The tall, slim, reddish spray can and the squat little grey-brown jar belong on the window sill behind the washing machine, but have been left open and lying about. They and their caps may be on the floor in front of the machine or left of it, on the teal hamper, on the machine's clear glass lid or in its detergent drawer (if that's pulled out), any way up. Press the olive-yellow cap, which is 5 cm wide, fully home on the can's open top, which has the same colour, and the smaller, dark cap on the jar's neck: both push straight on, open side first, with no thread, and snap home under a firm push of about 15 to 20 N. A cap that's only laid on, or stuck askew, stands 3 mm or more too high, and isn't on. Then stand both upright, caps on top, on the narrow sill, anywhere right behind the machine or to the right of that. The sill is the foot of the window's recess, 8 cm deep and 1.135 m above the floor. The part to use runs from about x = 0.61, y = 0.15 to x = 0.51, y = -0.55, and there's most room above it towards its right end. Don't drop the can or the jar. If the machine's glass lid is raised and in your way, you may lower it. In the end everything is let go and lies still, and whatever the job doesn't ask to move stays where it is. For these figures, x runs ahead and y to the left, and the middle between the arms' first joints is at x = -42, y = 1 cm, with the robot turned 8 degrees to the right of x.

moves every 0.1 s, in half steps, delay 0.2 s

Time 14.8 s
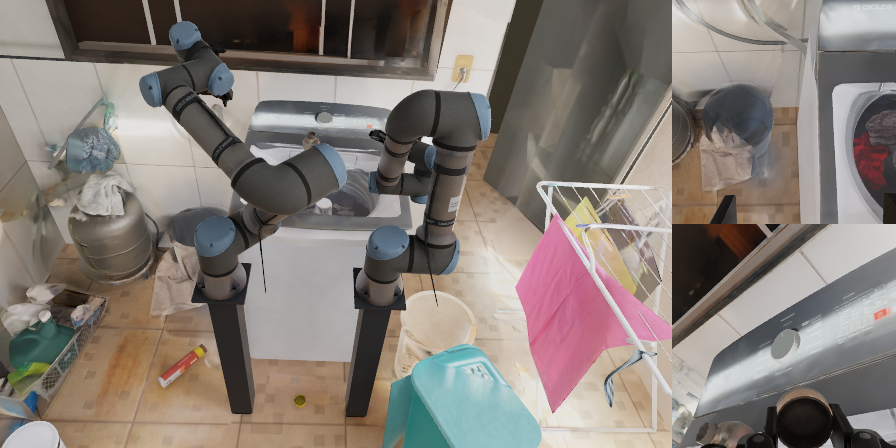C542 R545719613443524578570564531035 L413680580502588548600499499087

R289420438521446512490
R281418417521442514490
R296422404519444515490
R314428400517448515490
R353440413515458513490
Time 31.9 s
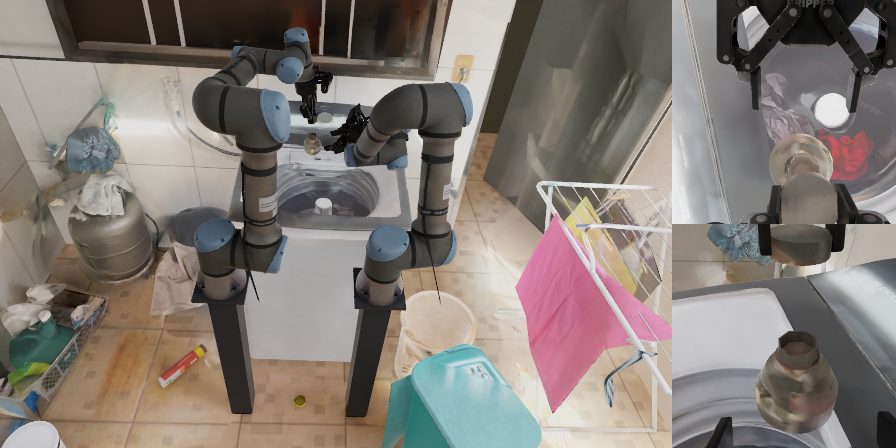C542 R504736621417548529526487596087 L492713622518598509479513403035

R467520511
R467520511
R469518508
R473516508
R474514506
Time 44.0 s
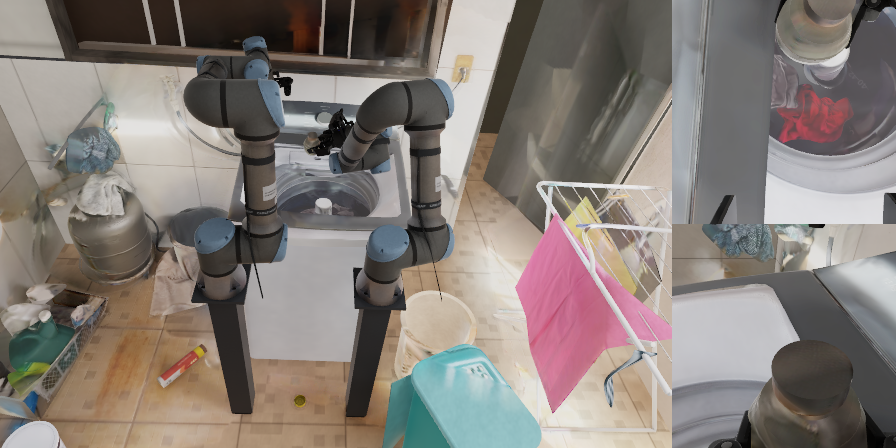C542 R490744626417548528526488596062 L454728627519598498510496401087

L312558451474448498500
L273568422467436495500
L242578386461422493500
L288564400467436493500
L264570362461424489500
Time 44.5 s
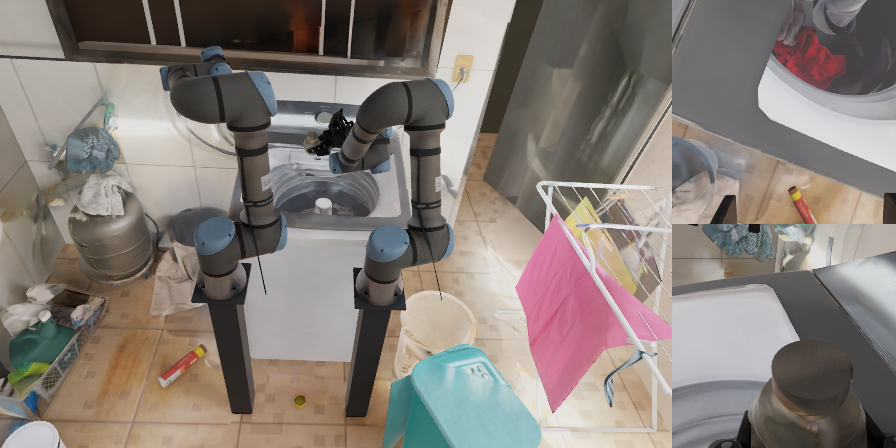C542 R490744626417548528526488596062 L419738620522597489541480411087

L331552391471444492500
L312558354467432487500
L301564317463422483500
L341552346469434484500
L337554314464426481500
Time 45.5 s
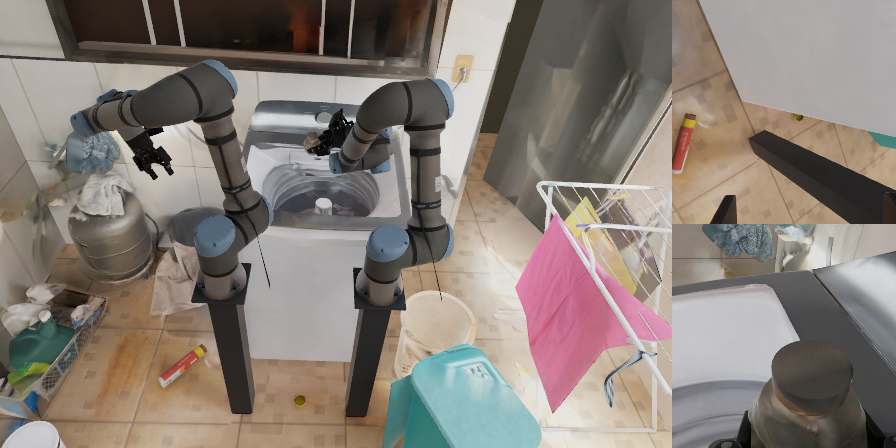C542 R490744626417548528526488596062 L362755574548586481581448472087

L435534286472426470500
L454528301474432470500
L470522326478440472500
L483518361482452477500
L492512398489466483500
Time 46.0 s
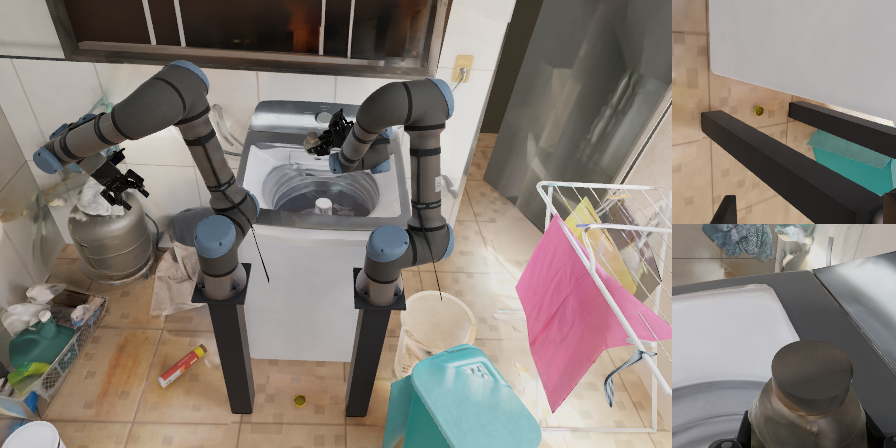C542 R490744626417548528526488596062 L350760543565576490576436511087

L497508436493478489500
L499506464495488492500
L501504482498494496500
L501504490
L502502496
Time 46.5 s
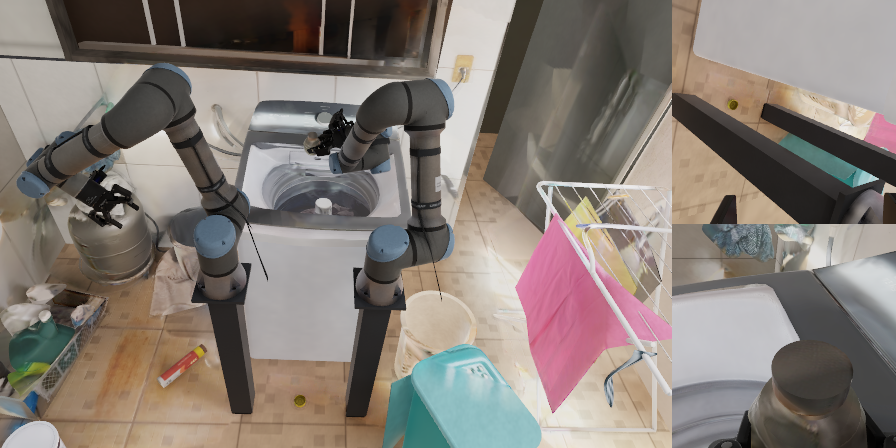C542 R490744626417548528526488596062 L348761529572570498567431527087

L502502498
hold
R503480514500502500490
R512428551498512500490
R525352594498522500490
R546268629498534500490
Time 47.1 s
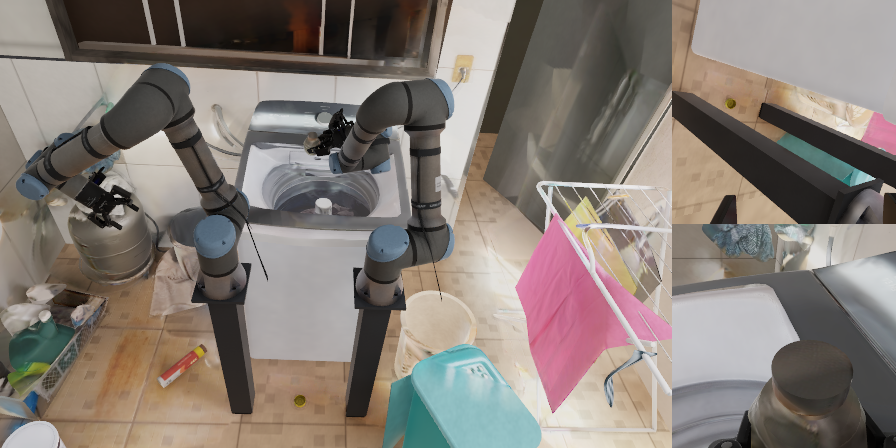C542 R490744626417548528526488596062 L349762528572569498567431528087

R541294609498530502490
R554254604498536502490
R544314569498526502490
R551300558498528502490
R545326543498524502490
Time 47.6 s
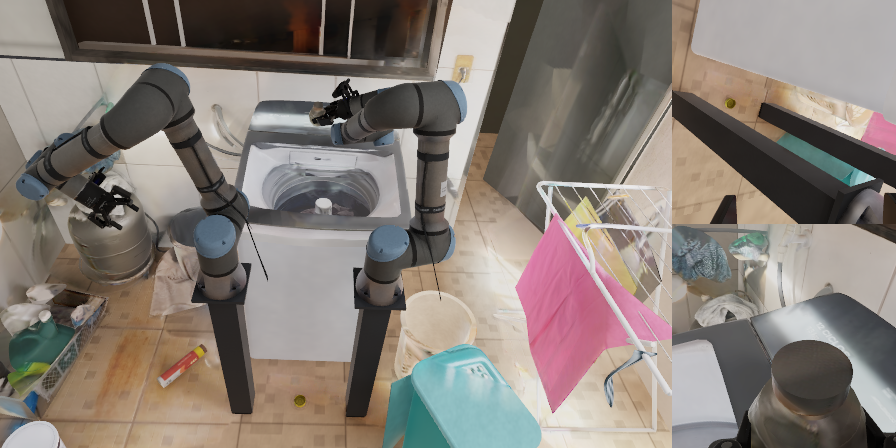C542 R495717642422548539539489591062 L349762528572569498567431528087

R536368529500518502490
R525412518500512502490
R515450509
R508474505
R504486502
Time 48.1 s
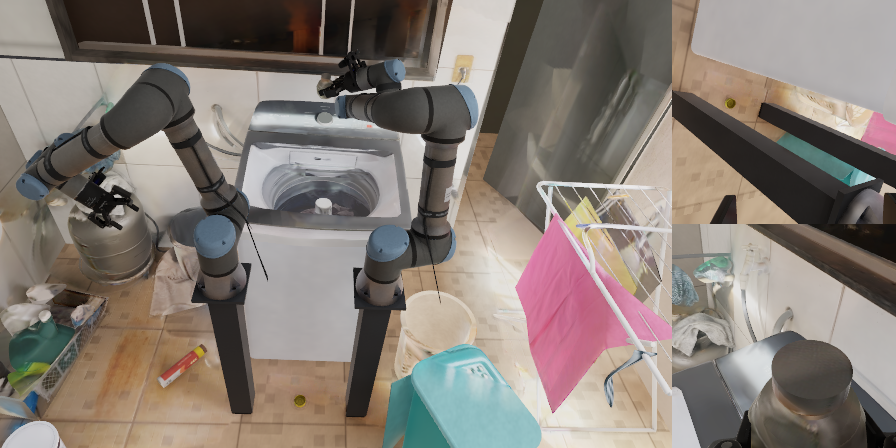C542 R501694648426548547549490587062 L349762528572569498567431528087

R502490502
R502494500
hold
hold
hold
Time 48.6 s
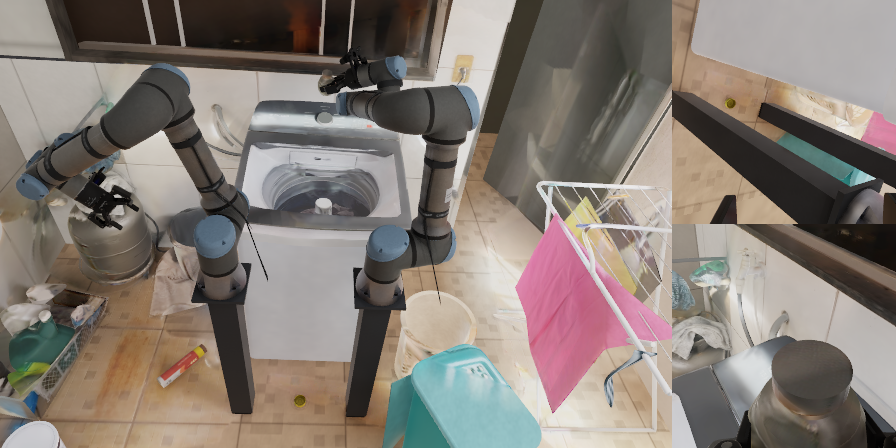C542 R502692648427548548550491586062 L349762528572569498567431528087

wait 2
R501502516498502500490
R513504559496514498490
R532508622492530497490
R557516694488550495490
R586522758485570493490
R575520717488560495490
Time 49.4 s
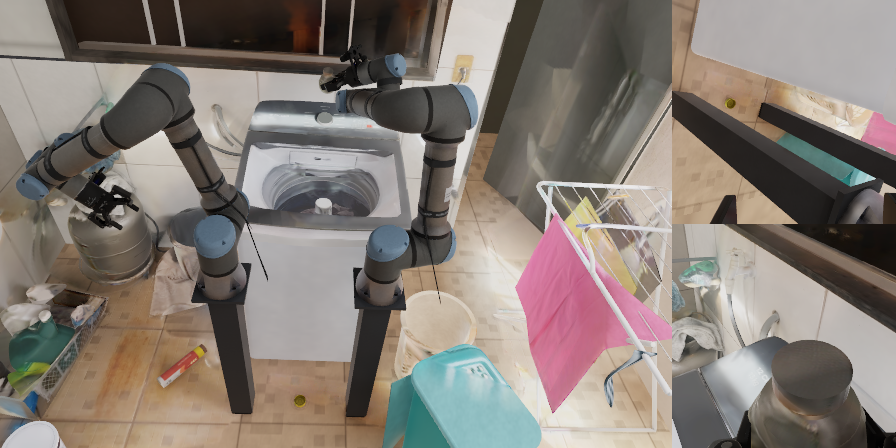C542 R503692655429549551555491583062 L349762528572569498567431528087

R600526745488572497490
R621530763490580499490
R603526711492566501490
R626532727494576502490
R642536724496582504490
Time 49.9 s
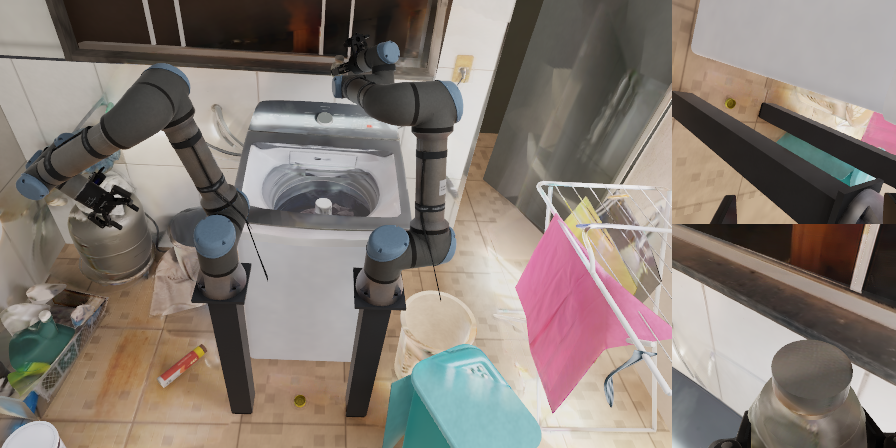C542 R516694691452554569580495560062 L349762528572569498567431528087

R616532675498566504490
R628534673500570504490
R629534654502568506490
R623534637504564506490
R603528606504552506490
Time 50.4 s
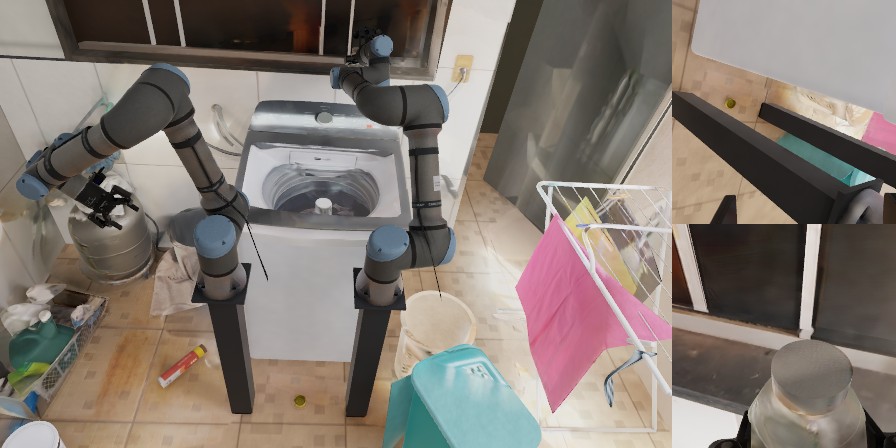C542 R535699721480555581596497526062 L349762528572569498567431528087

R572522569504536504490
R543516541502522502490
R524510520500512500490
R511508511
R506506506
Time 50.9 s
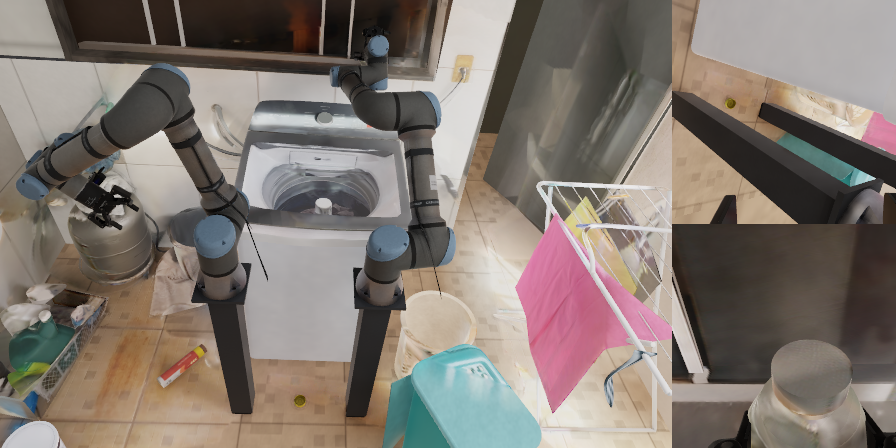C542 R548702736498553585600499503062 L349762528572569498567431528087

R502506502
R500506502
R500504500
hold
hold
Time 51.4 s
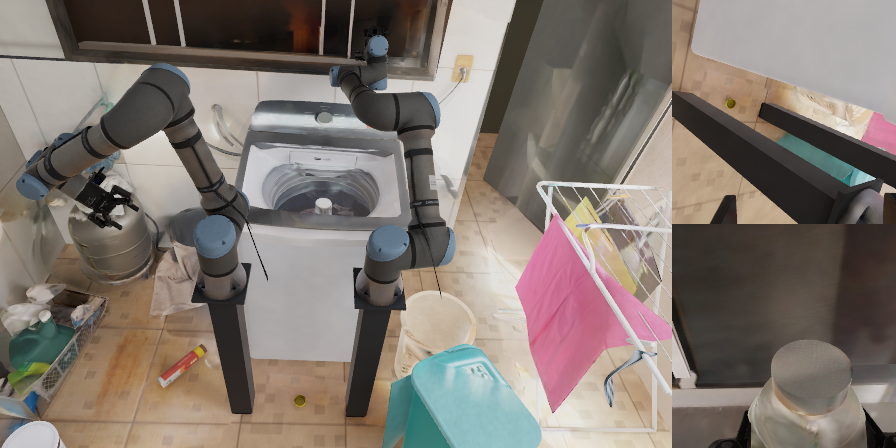C542 R550703737501553585600499500062 L349762528572569498567431528087

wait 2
R498502500
R498504500
R498506500
R500506500
R500508500
R500510500
R500508500
R500508500
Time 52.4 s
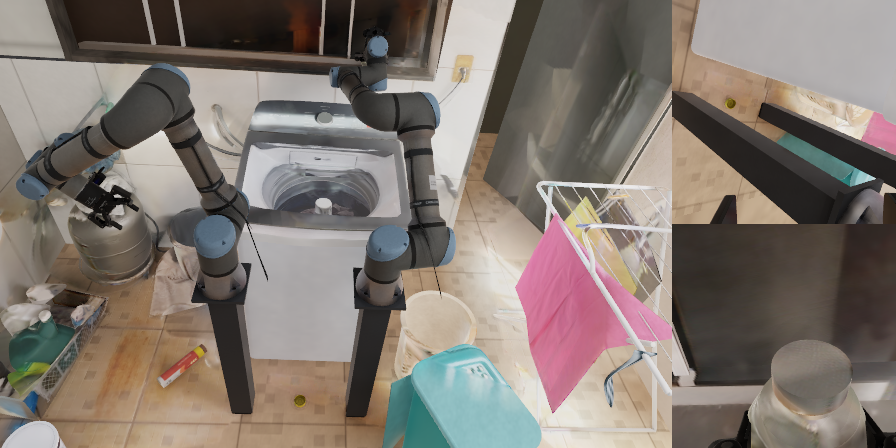C542 R550703737501553585600499500062 L349762528572569498567431528087

R500508500
R500508500
R500510500
R500508500
R500510500
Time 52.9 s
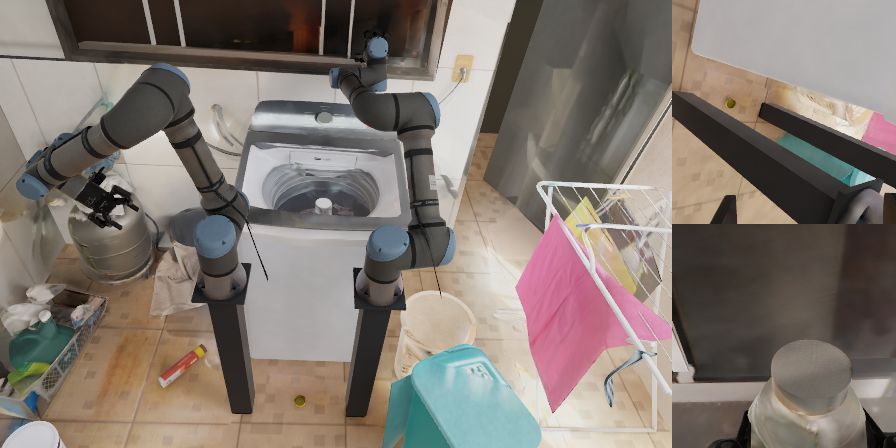C542 R550704737501553585600499500062 L349762528572569498567431528087

R500510500
R500510500
R500510500
R500508500
R500508500
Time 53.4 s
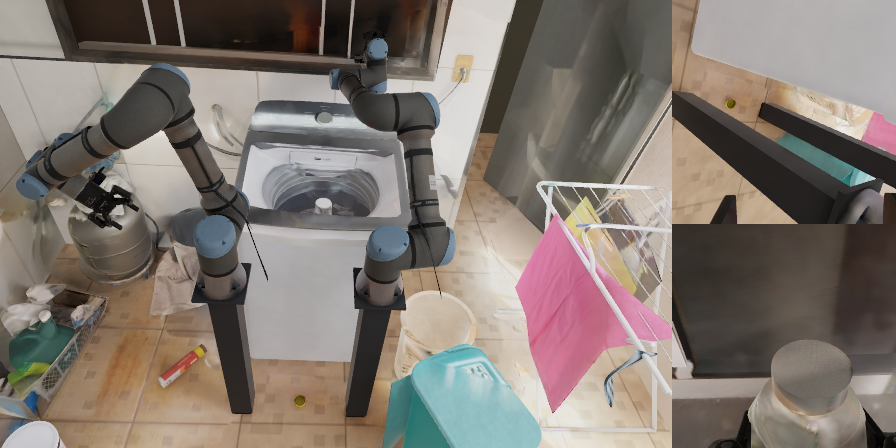C542 R550705737501553585600499500062 L349762528572569498567431528087

R500508500
R500510502
R500510502
R500510502
R500510500
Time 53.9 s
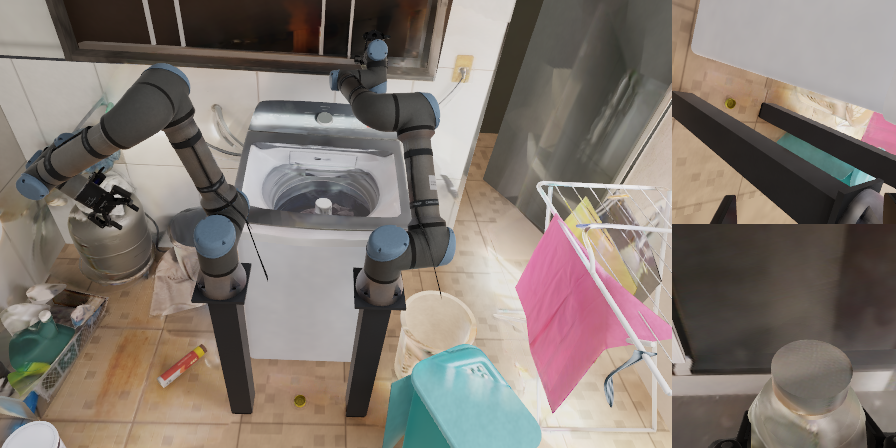C542 R550706737501553585600499500062 L349762528572569498567431528087

R500510500
R500510500
R500510500
R500512500
R500512500
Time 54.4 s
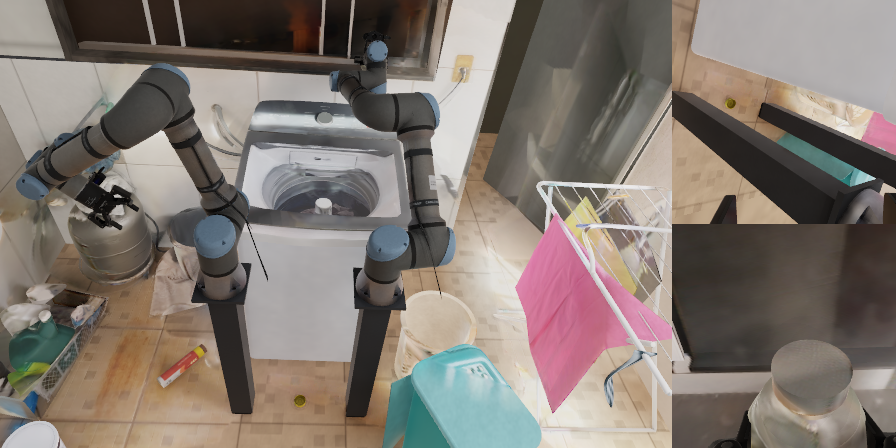C542 R550707737501553585600499500062 L349762528572569498567431528087

R500514500
R500500500
hold
hold
hold
R500500500500500500526
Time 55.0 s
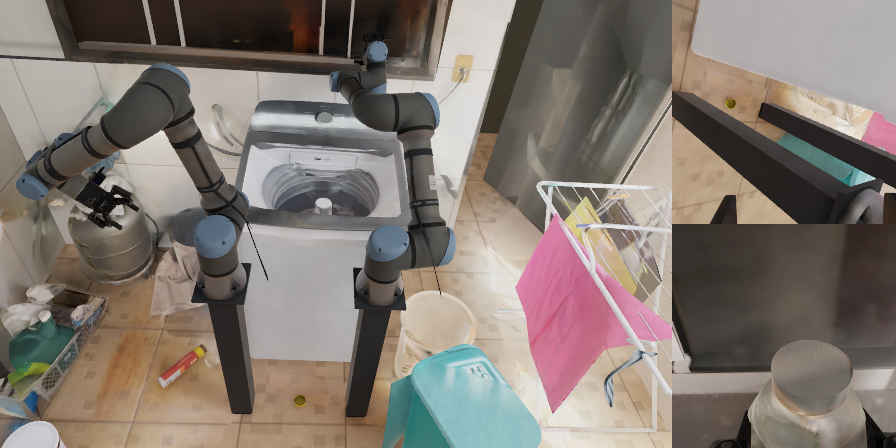C542 R550707737501552585600499500062 L349762528572569498567431528087

R500500500500500500526
R500500500502500500526
R500500500502500500526
R500500500500500500521
R500500500500500500507
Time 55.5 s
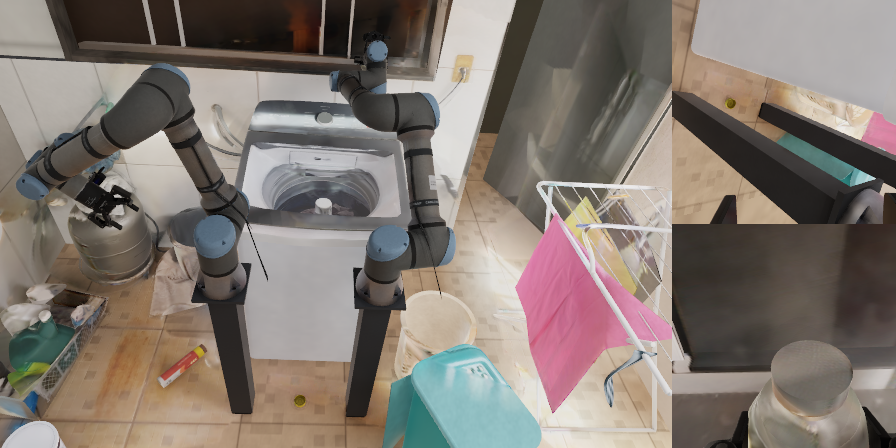C542 R550707737501553585600499500073 L349762528572569498567431528087

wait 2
R499496488
R499486460
R498476420
R499464384
R499464364
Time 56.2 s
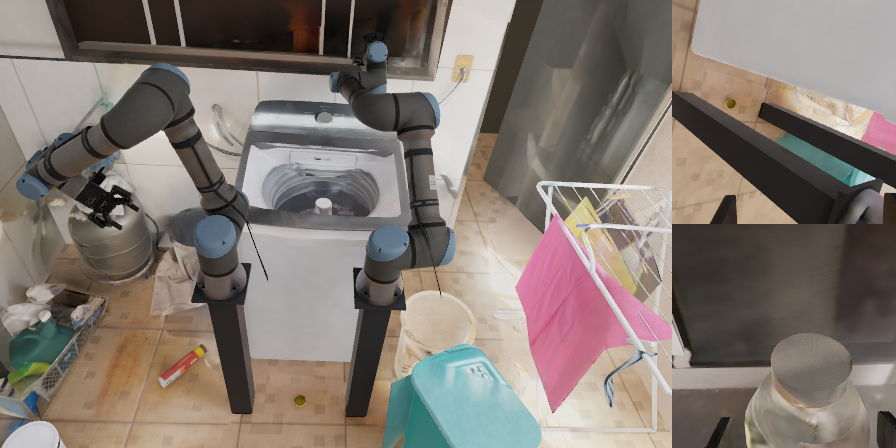C542 R550707735501553585600499500087 L349762528572569498567431528087

R500470376
R501478408
R501486442
R501492468
R501494484
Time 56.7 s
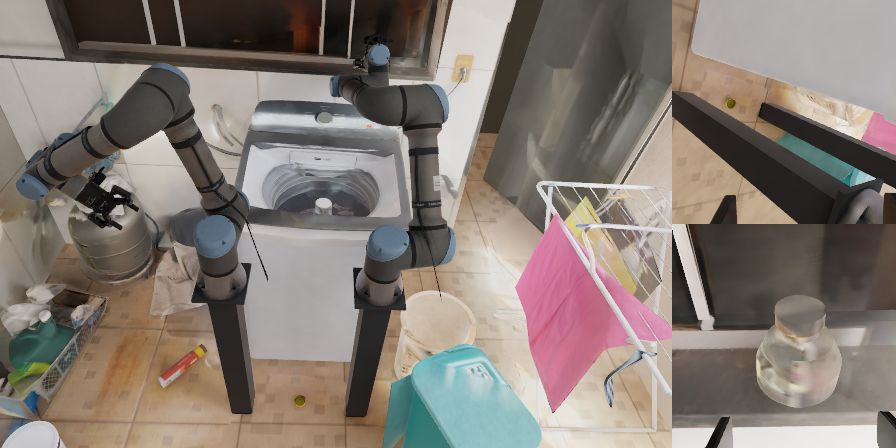C542 R550703719501553585600499500087 L349762528572569498567431528087

R500496494
hold
R500498504
R500500506
R500500506
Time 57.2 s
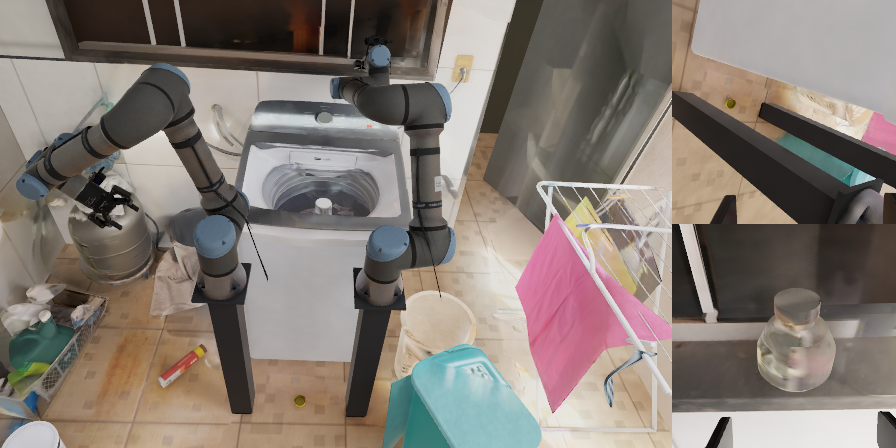C542 R550702715501553585600499500087 L349762528572569498567431528087

R500500506
R500504504
R500506502
R500504502
hold
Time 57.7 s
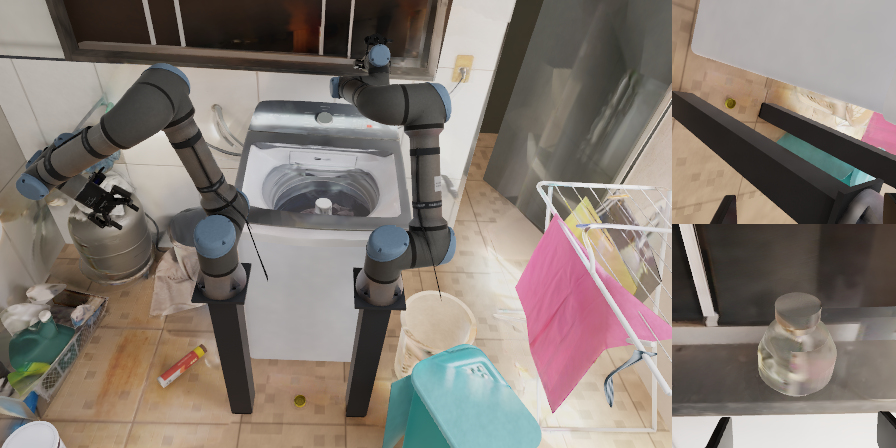C542 R550702715501552585600499500087 L349762528572569498567431528087

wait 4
L496504496500498500500
L485516485500492498500
L468538470502484496500
L448564448502472494500
L430592423503460490500
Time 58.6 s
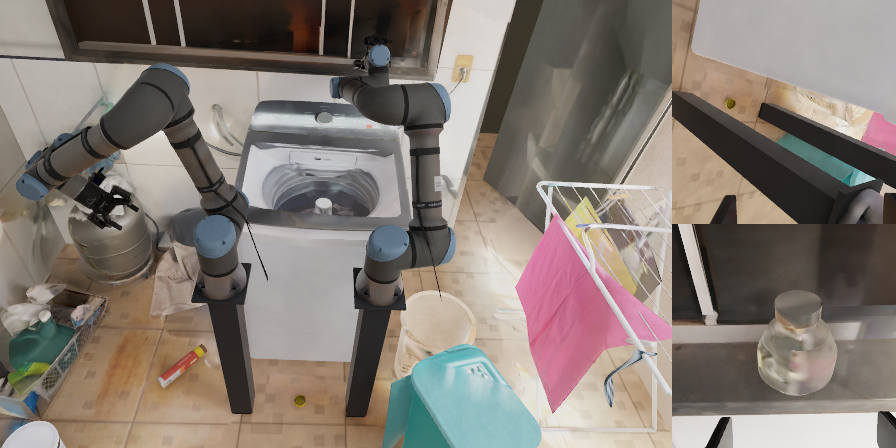C542 R550702716501553585600499500087 L348762527572569499566431529087

L416622396505448488500
L409650367507438485500
L409678339509428483500
L434644369507442487500
L444664350507436487500
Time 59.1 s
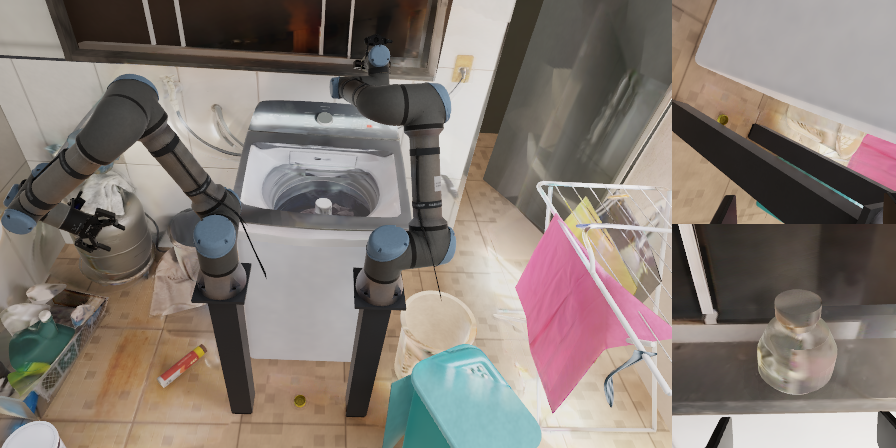C542 R550702716501553585600499500087 L338777515574565516555427540087

L459686331509428485500
L473652362507442489500
L487680340509430487500
L510706325513422485500
L513668359511436489500
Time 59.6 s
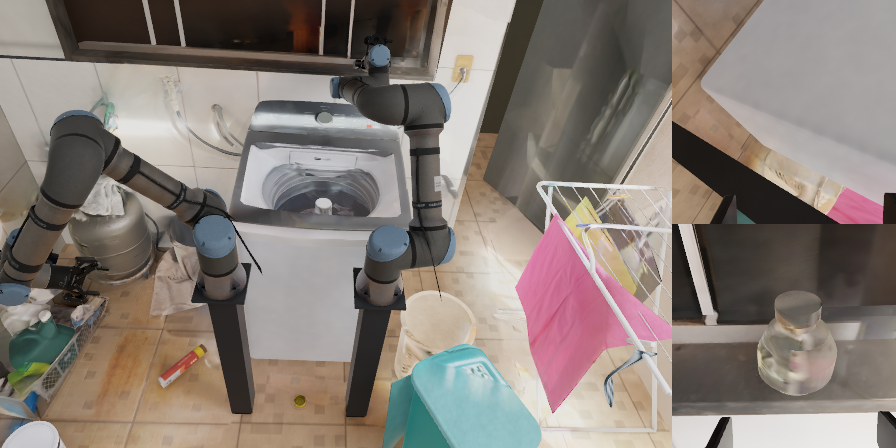C542 R550702716501552585600499500087 L329802492569558544533422553087

L536696347513426487500
L560716345515418487500
L555676379513434489500
L577698380515424489500
L598714392517416491500
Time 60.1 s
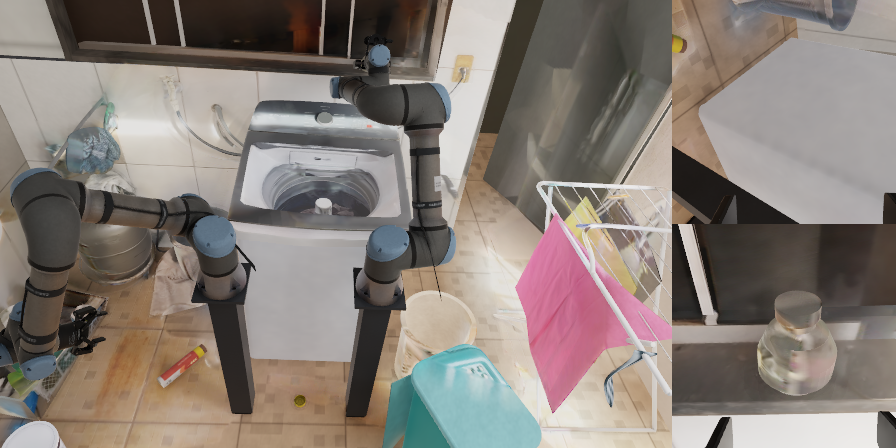C542 R550702716501552585600499500087 L333830469551551570507417555087

L582672417513432493500
L599688430517424493500
L608696449519418492500
L618710467521410492500
L619714489523404492500
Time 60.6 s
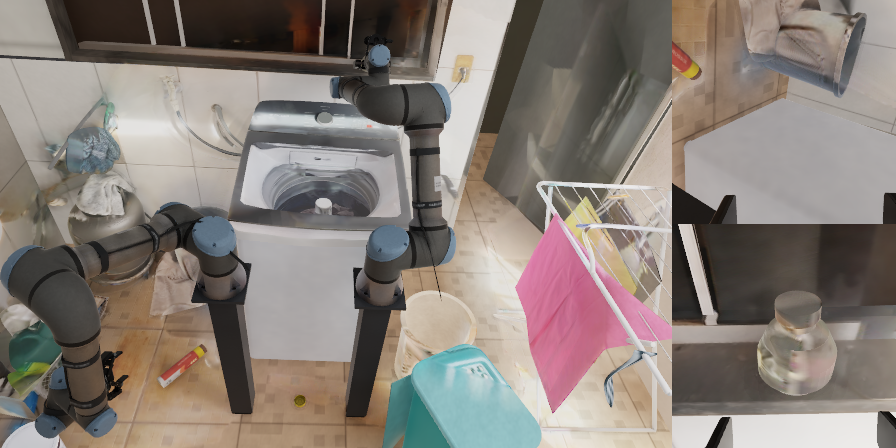C542 R550702716501552585600499500087 L346859453522542588483413546087

L609706513524404494500
L593688535522408496500
L572666550522414498500
L551642560520422498500
L531616562518430501500
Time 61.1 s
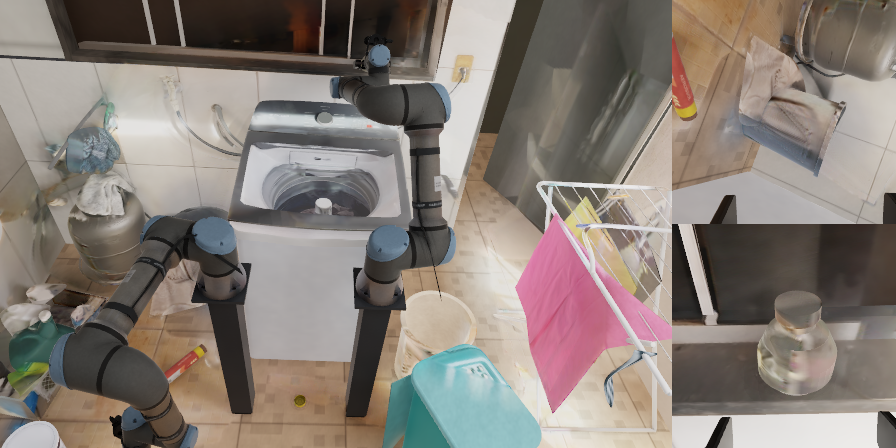C542 R550702716501552585600499500087 L363890452479531592463410522087

L515594557514440501500
L504570548512452501500
L499550534508466501500
L498530522506478500500
L497518512502488500500
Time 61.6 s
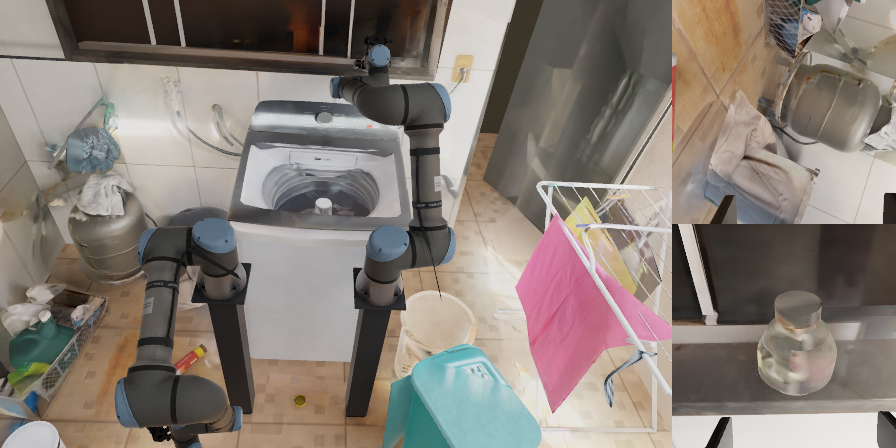C542 R550702716501552585600499500087 L368907460448524582459409500087

L499510508502494500500
L498506504
hold
hold
hold
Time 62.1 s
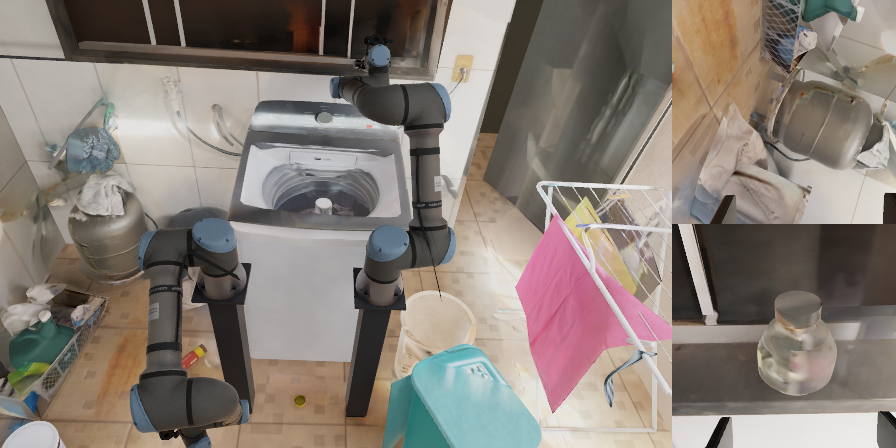C542 R550702716501552585600499500087 L368910462442522579459409496087

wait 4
L504502496498498500500
L513514483494496498500
L529534466490490495500
L550558446483484491500
L574582424477478488500
L601606406471470482500
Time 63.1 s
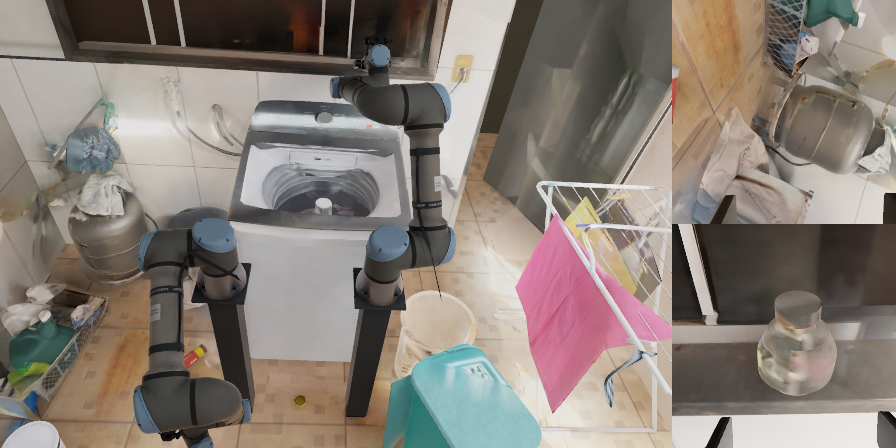C542 R550702716501552585600499500087 L368911461441523577459409496087

L632626393466464477500
L662642387463458469500
L694654388463452461500
L658620417471462468500
L683624427473458462500
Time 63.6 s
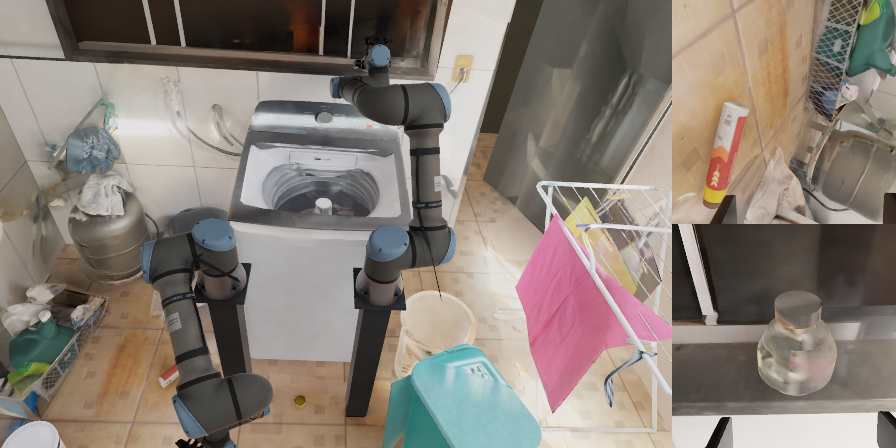C542 R550702716501552585600499500087 L385928446433541562450413502087

L708628442476454456500
L671602458481462463500
L703612474484456455500
L728616496488450449500
L687592505491460457500
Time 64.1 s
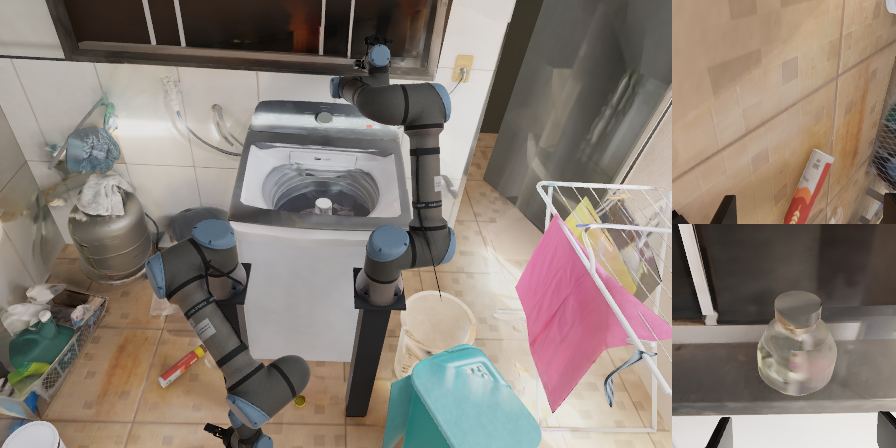C542 R550702716501552585600499500087 L410945436431560541435424501087

L713596529494452450500
L729594560500446444500
L683572556501456456500
L697572585506450451500
L700568615512446449500
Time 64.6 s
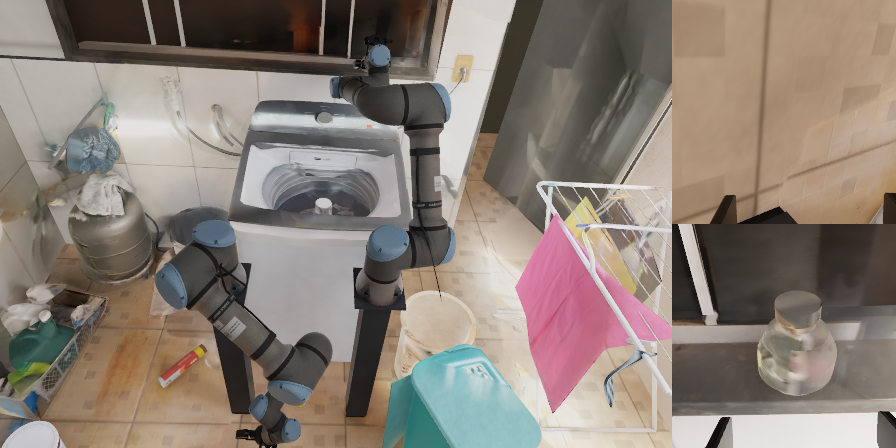C542 R550702716501552585600499500087 L443962437442579520418444486087

L706566648518440444500
L660550626515452457500
L648542645519450456500
L629534656523450458500
L618528671525448460500
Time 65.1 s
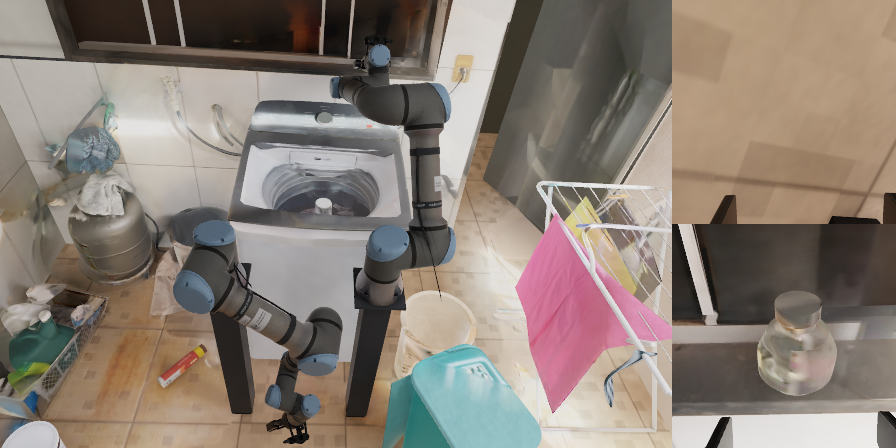C542 R550702716501552585600499500087 L472972453460591511414468460087

L600520675527448462500
L579514664526454468500
L555508640522462474500
L536504603517472481500
L521502569511482489500
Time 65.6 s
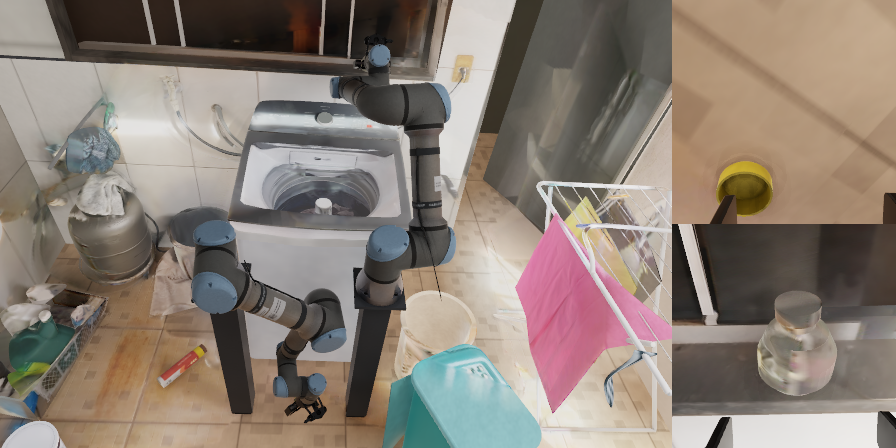C542 R550702716501552585600499500087 L489976477476596514423490436087

L511500539508490493500
L506500520504494498500
L503500510
L502500506
hold
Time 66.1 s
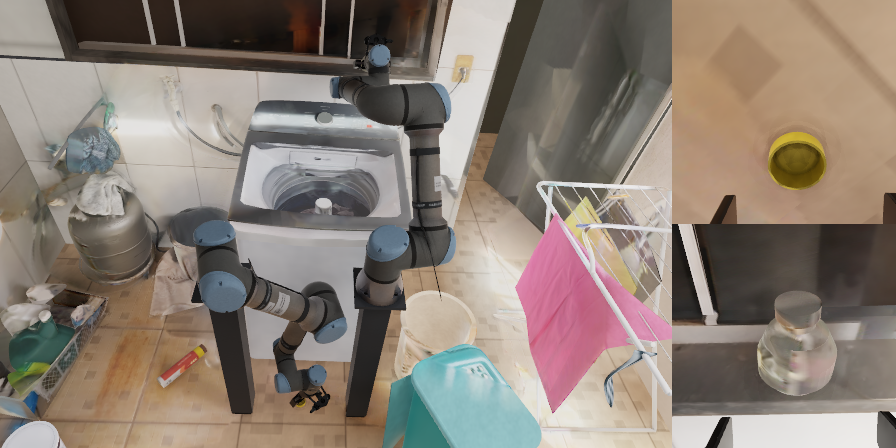C542 R550702716501552585600499500087 L492976487481597517429499429087

hold
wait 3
L498510500
L496522502
L494534504
L494542506
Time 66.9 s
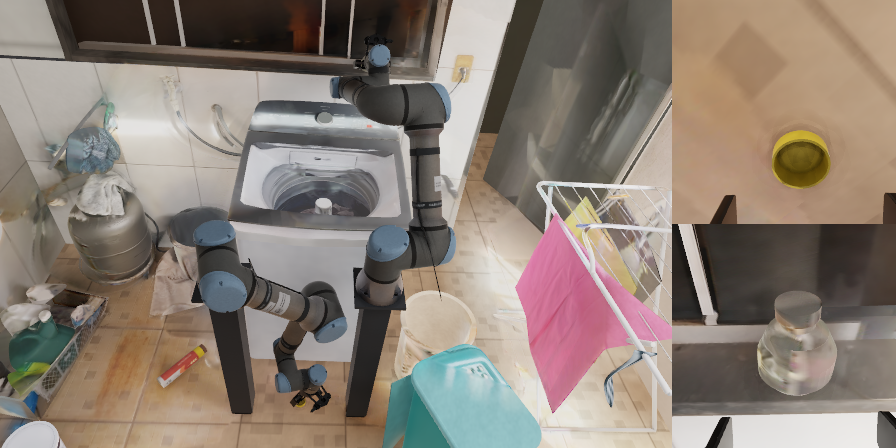C542 R550702716501552585600499500087 L493976488480596518430499428087

L494540506
L494542506
L495542508
L495544508
L493546509
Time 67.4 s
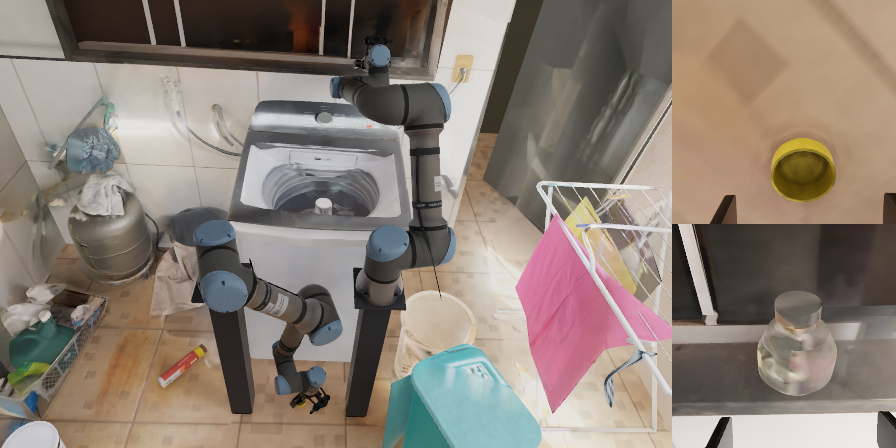C542 R550702716501552585600499500087 L492982488480596518430499428087

L494540506
L492542507
L492542507
L491542507
L492536507
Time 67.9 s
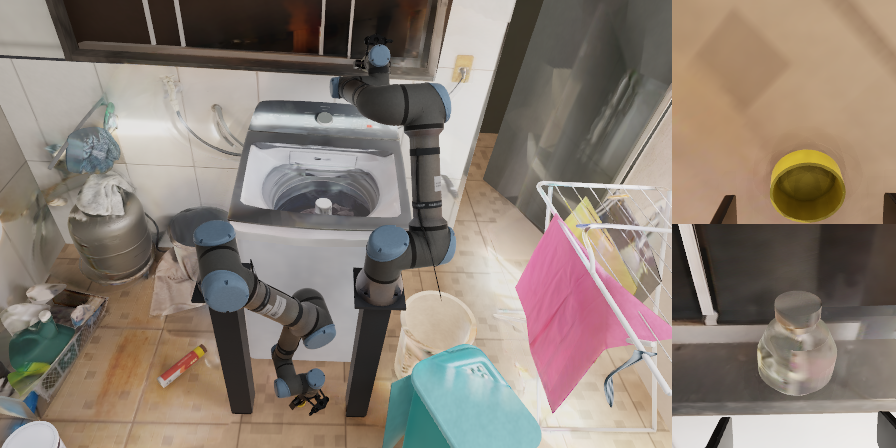C542 R550702716501552585600499500087 L491989490480596518430499428087

L494528504
L496518502500500500460
L498510502500500500460
L498506500500500500460
hold
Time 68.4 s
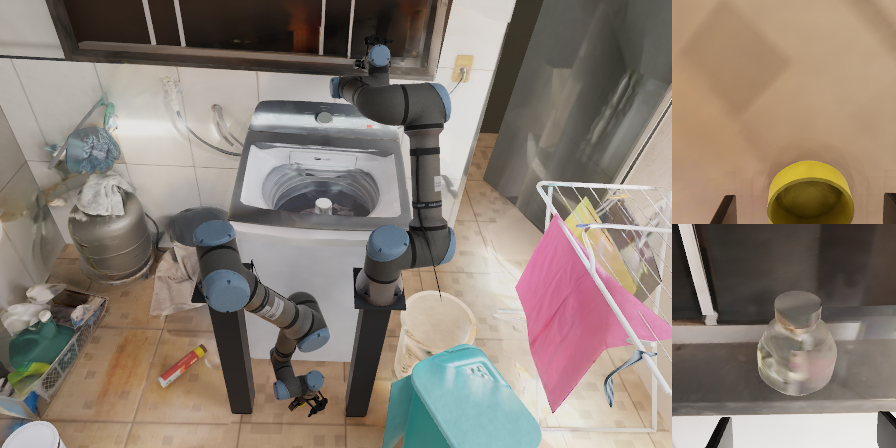C542 R550702716501552585600499500087 L490993491480596518430499428087

L498502500500500500460
L498500500500500500460
L500500500500500500460
L500500500500500500460
L500500500500500500460
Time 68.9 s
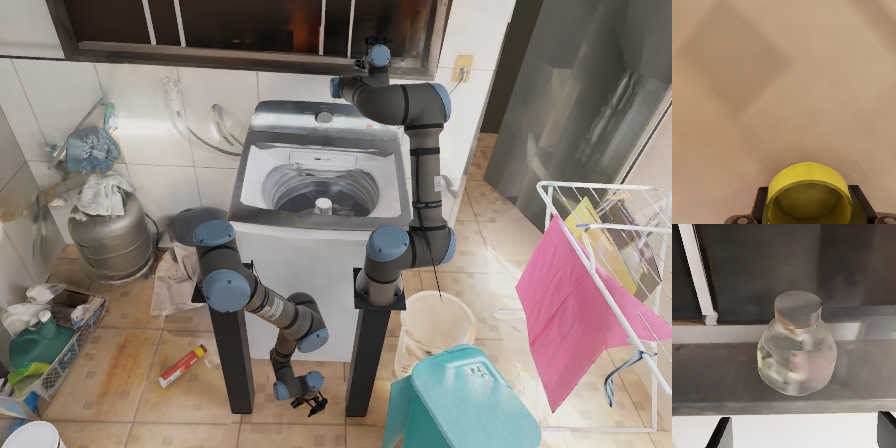C542 R550702716501552585600499500087 L490994491480596518430499428051

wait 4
L500474498
L500450498
L500426500
L504408502
L504426500
L504446500
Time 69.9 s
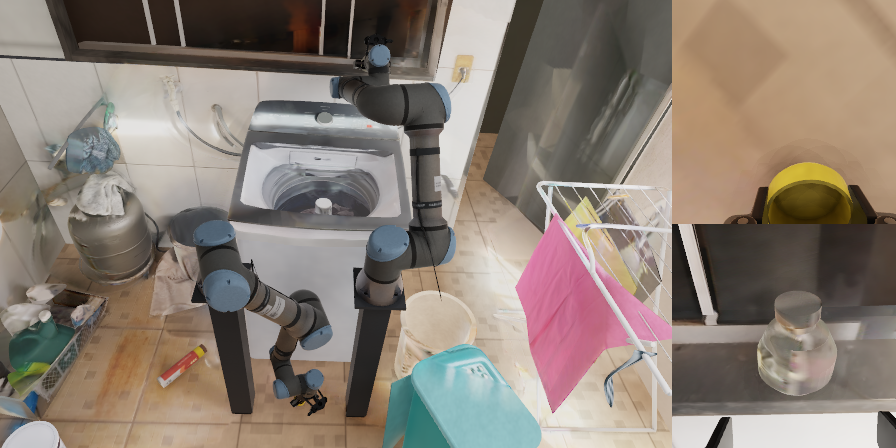C542 R550702716501552585600499500087 L490990491480596518430499428051

L504468500
L504482500
L504490500
L504494502
L504496500
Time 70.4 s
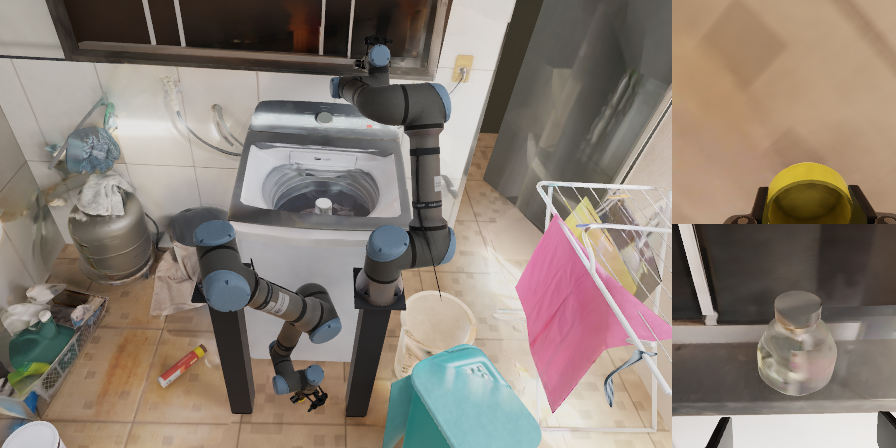C542 R550702716501552585600499500087 L490982491480596518430499428051

L502498500
hold
hold
hold
hold
